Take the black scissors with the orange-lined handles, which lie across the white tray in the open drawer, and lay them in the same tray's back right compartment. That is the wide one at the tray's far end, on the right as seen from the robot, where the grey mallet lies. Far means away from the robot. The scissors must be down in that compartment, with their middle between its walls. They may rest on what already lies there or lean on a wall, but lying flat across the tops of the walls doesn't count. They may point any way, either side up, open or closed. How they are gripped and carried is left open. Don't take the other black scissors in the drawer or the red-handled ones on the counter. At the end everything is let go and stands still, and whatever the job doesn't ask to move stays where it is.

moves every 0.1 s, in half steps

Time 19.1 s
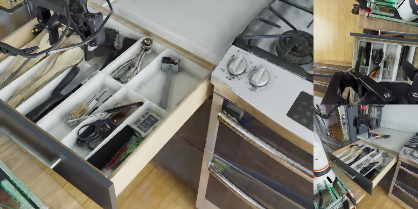C550 R457646408493598482415504553087e356572365

R510524507505506503460
R519548516512512504460
R528574524517518506460
R535590529519522507466
R538596531518524509476
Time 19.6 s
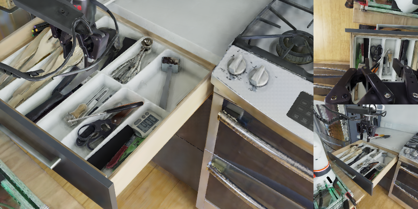C550 R459656411490599490419497559049e359570366

R539598534520524510486
R539596534520524510500
R539596534520524510500
R530568525512518506500
R529570526512516506500
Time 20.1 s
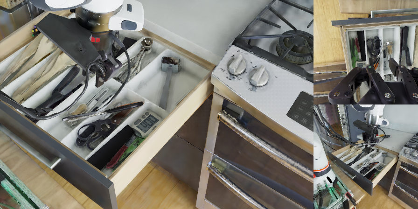C550 R464672415484599503428486568039e369567372

R530572533515518506500
R533584537519520507500
R527566527512514506500
R526572524512514506500
R527576530515514506500
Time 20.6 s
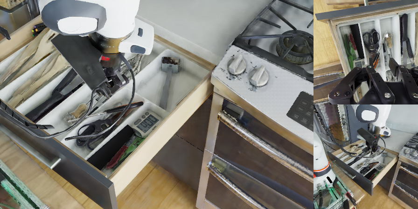C550 R467684421481597514437477574039e379565378

R529588535519516507500
R528598537519518507500
R527604534517518506500
R527606534517518506500
R522578523509512505500
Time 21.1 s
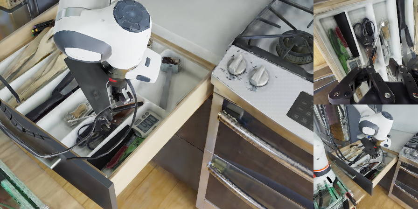C550 R470699428478593530449463577039e392565387

R519576521507512504500
R518570525508512502500
R519568528511512501500
R519566523508510502500
R520552515504506500500
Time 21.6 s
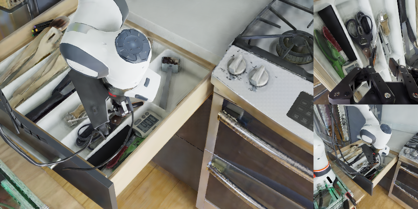C550 R469711433478590539457455578039e401567397

R520544513
R520538515
R517532515
R515530514
R513528514
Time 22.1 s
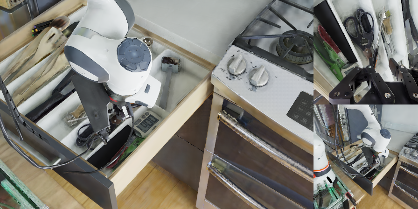C550 R469716435478589540458454579039e405569402

R511528513
R512528511
R512526511
R514520507
R515514506
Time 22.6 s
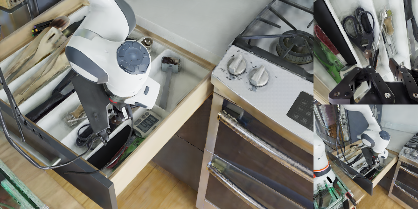C550 R469719436478589540458455579039e407570405

R516510504
R516508504
R516508504
R512508504
R508508502
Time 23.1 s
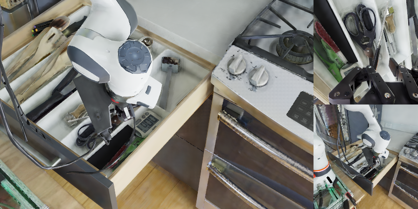C550 R470720436479590539457455579039e408570406

R504506502
hold
hold
hold
hold
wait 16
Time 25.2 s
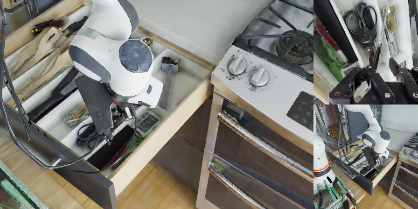C550 R471720437479590539457456579039e409571407

hold
R491524509499498502500
R485542520497498501500
R485546520
R485556520496496500500
R489558517494496499500
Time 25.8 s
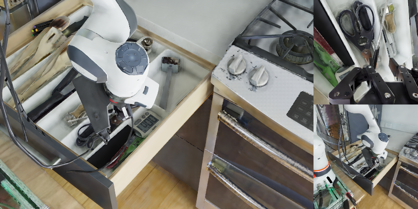C550 R468724440479589540457455578039e410572410

R492558516496496500500
R495548513
R500544513
R505538512
R507536513
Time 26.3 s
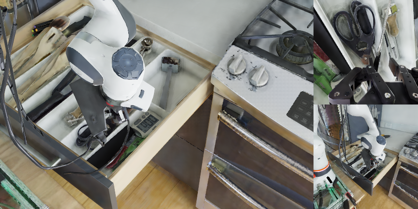C550 R466730442479589540457455578039e413575414

R507534513
R508530511
R508532511
R508532511
R508530511
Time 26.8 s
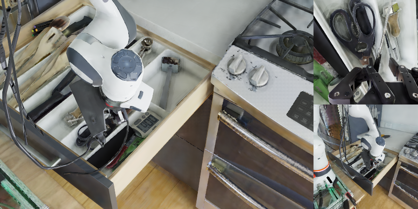C550 R465732444479589540457455578039e414576416

R510526507
R511522505
R511518505496498498460
R511518505496498498460
R509516505496498498464
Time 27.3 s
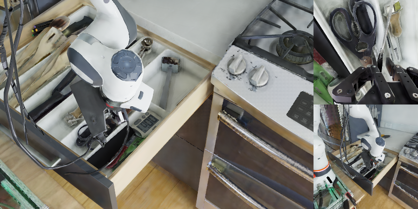C550 R466733444479590539457456578021e414577417

R507516504496498500474
R505512503497498501484
R502512501497498501486
R502512501497500501486
R502512501497500501486
R502512501
R502512501
R502512501
R502512501
R502512501
R502512501
R502512501
R502512501
R502512501
R502512501
R502512501
R502512501
R494496490
R487482482
R482436475
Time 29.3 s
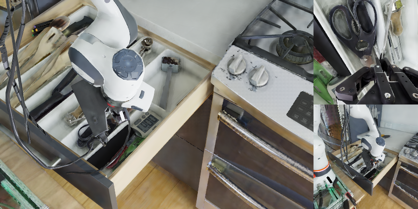C550 R466733444479590538456456578013e414576416

R476392468
R484352487501506498488
R492326512507514495488
R487362520509512496488
R501398530511512497490
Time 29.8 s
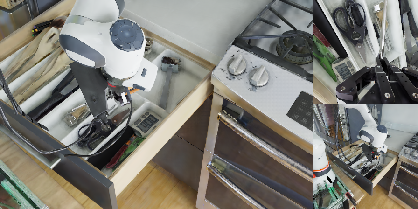C550 R470713444483591538456459580011e403568403

R517436533508512497490
R537460537503512499490
R532476530500510500490
R547488535501510498490
R559502542503512499490
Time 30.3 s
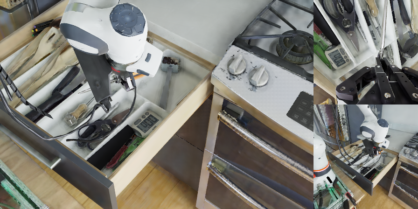C550 R476706450488590542459457580011e400567400

R575512547501514498490
R561516538500510500490
R565526540499508497490
R567532544500508496490
R577534551503510495490
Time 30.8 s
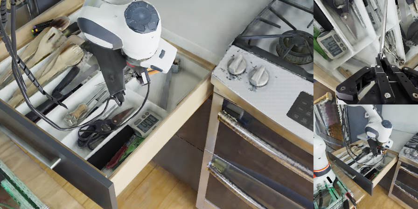C550 R487709458493589544464456582011e407571410

R563528539500508496490
R564536537500508496490
R566542538502508496490
R574546545503510495490
R561536534503506495490
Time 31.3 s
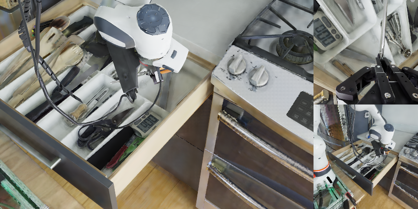C550 R496716467498589546468456584011e414578420

R562542532502506496490
R560542531502506496490
R561540529502506496490
R558536528502506496490
R550528521
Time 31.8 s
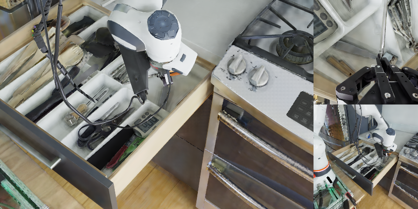C550 R504725473500589545470457585011e421585427

R545520518
R540514514
R537508512
R533504510
R529502508
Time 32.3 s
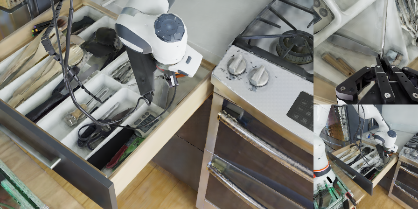C550 R508729476501589545470457585011e424590431

R528502507
R528502507
R526500507
R521496504
R518492500
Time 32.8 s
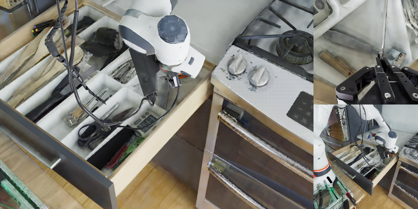C550 R510731477501589545469458585011e426593432

R516488499
R516486499
R513486500
R512486499
R505490498
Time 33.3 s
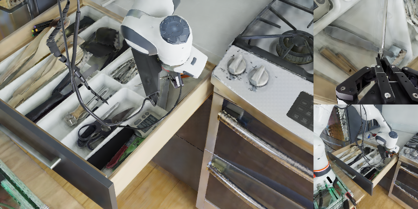C550 R512731477502589546470457585011e427593432

R500492500
R495494502
R492496503
R493496501
R496496500
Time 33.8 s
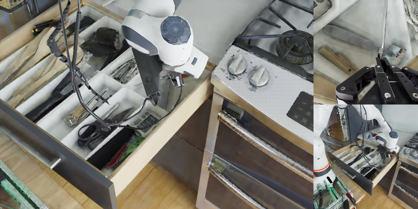C550 R512730477502589546470456585011e427593431

R496494498
R496496498
R496496498
R497498496
R496500495
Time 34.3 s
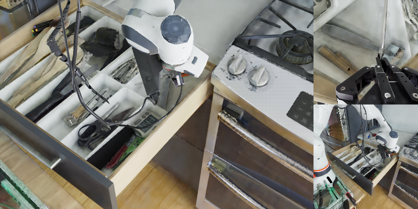C550 R512730477502588547470456585011e427593431

R496500495
R496502495
R496500495
R497500496
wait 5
R499510497
R498516495501500498490
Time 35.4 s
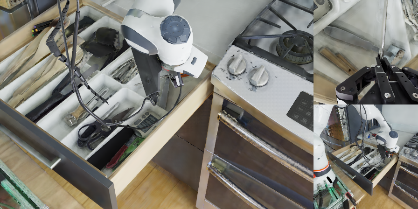C550 R511730477502589546470456585011e427592431

R498520495
R500522496
R503526499
R505526503503500495490
R507528504503500495490
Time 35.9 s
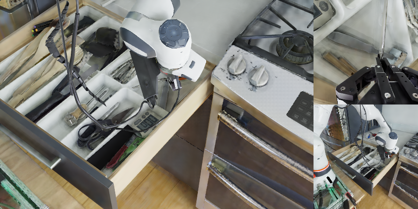C550 R510732475501589547471456585011e427593431

R509530505501500494490
R510528503501498494490
R512524504501498494490
R513520505501500494490
R513518505501500494490
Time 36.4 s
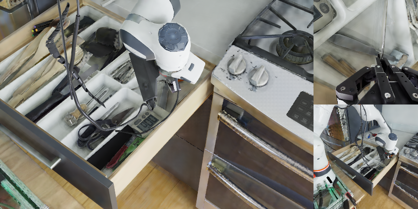C550 R509733475501588547471455584011e428593431

R513516505501500494490
R513518505499500493490
R513516505
R512512504
R511508505
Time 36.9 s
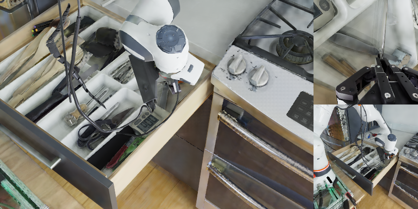C550 R510735475503588547470456585011e428594431

R509504505
R505502503
hold
hold
hold
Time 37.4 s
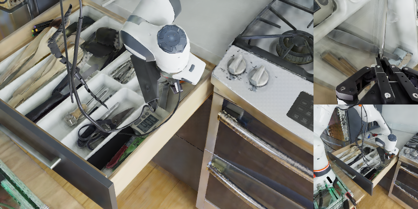C550 R511735476504588547469456585011e429595432

R498498499501500503522
R498498499501500503522
R498498499501500503522
R497500501501500503512
R495500502
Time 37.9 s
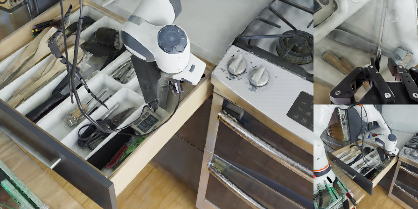C550 R512735475504588547469456585033e429595432

R495500502
R495498502
R497498501
hold
hold
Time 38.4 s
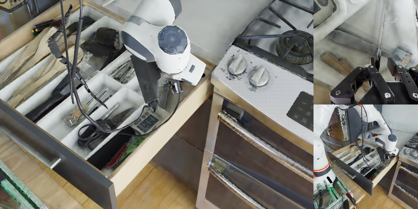C550 R511735476503588547470456584033e429595432

hold
hold
R499494497498500499529
R498490495498500499529
R497474487498500499525
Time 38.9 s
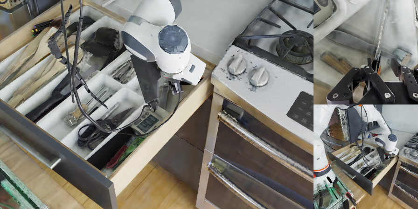C550 R511735476502588547470456584050e429595431

R497460480500500500515
R494430468501500498507
R489408456
R478388446
R470376440
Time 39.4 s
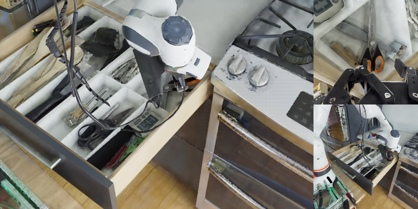C550 R514724471503589546469457585062e426589427

R465388446
R462406456
R464442470
R466470483
R470490489
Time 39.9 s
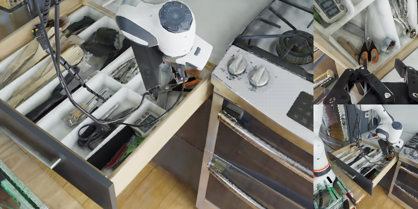C550 R512710465504588548469456584062e419580419

R475500492
R477500493
R480498494
R484496496
R488494496
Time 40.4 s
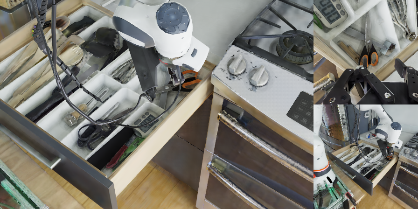C550 R510711464503588547469456584062e418579419

R495494497
R499496497
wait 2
R503504499
R502504501
R504504502
R504502500
R504502500
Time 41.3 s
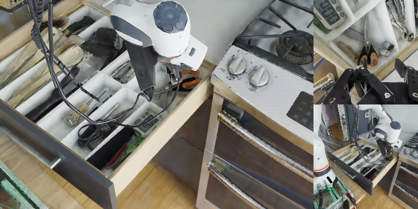C550 R509710464503588547469456584062e417579418

R504502500
R502502501
R502504501
hold
hold
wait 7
